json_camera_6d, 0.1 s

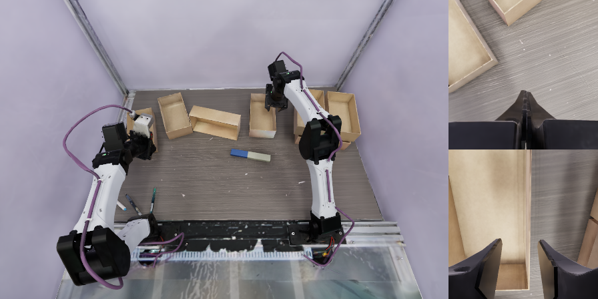R 227 -189 971, 9 4 100, 99 5 -9, 42. L -273 -8 819, 27 -31 91, 94 27 -19, 0. Camera 856, -3 -49 -87
{"right": {"position": [0.227, -0.189, 0.971], "rotation": [0.058, -0.998, 0.034, 0.994, 0.055, -0.091], "gripper": 0.042}, "left": {"position": [-0.273, -0.008, 0.819], "rotation": [0.190, -0.911, -0.366, 0.944, 0.272, -0.188], "gripper": 0.000}}

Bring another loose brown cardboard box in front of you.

{"right": {"position": [0.224, -0.188, 0.976], "rotation": [0.080, -0.996, 0.044, 0.994, 0.076, -0.077], "gripper": 0.042}, "left": {"position": [-0.273, -0.008, 0.819], "rotation": [0.190, -0.911, -0.367, 0.944, 0.272, -0.187], "gripper": 0.000}}
